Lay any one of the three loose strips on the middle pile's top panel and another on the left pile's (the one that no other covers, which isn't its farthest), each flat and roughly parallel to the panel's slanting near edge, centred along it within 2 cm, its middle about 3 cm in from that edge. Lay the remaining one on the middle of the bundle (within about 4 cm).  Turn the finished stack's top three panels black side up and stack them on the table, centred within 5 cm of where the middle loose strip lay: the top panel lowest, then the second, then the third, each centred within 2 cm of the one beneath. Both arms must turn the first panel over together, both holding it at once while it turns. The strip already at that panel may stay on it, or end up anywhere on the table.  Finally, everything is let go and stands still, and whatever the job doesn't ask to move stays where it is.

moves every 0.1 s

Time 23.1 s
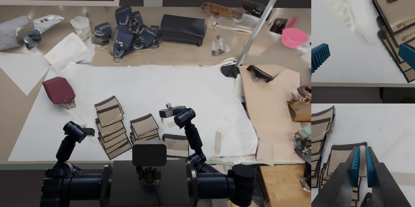C557 R524786422455574549587525542008e575774334 L393804381497596527600503501092e375782322

hold
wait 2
R494506497
R488511495
R480519490e507509491
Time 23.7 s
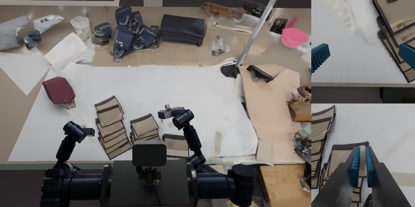C557 R520788420454574550587526542008e574776332 L393804381497596527600503501092e375782322

R473525487e510511489
R470531485
R468531485
R467531484e502507488
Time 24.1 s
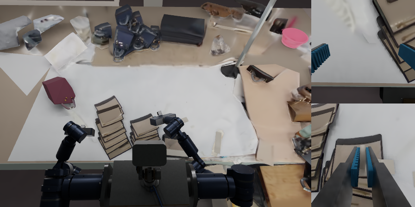C557 R507801414454574550587526542008e574779326 L393804381497596527600503501092e375782322

R468530485e506506493
R469532485
R468531485
R468530484e498501496
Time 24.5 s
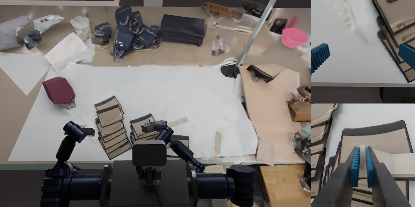C557 R493814407454574550587526542008e573781321 L393804381497596527600503501092e375782322

R468529484e499499500
R473525488
R478520490
R482514491
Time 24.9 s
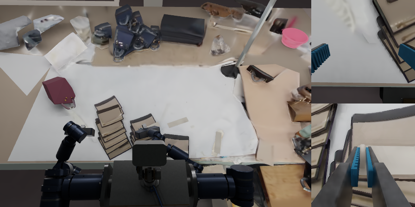C557 R483824403454574550587526542008e571780320 L393804381497596527600503501092e375782322

R484511492e500496507
R486509494e502495510
R487508495
R492504497500500500520
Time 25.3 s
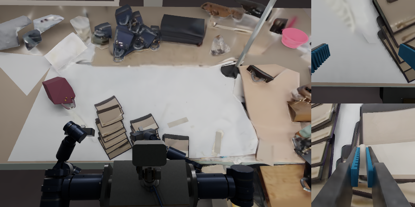C557 R476828399454574549587526542013e569778322 L393804381497596527600503501092e375782322

R498500499500500500520
R500500500500500500509
hold
hold
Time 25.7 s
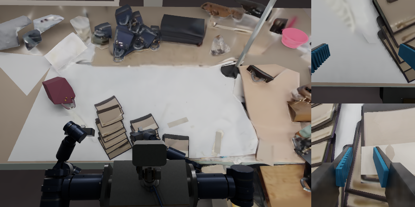C557 R476828399454574549587526542027e569778322 L393804381497596527600503501092e375782322

hold
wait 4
R503484501
R506467502
R523470507499500497500
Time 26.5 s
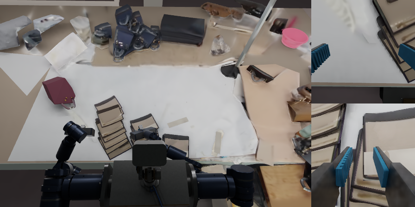C557 R479820400455575549587525542027e570777324 L393804381497596527600503501092e375782322

R538476512498500494500e523495527
R551490516496501492500e530494530
R559500520496502490500
R561503520496502490500
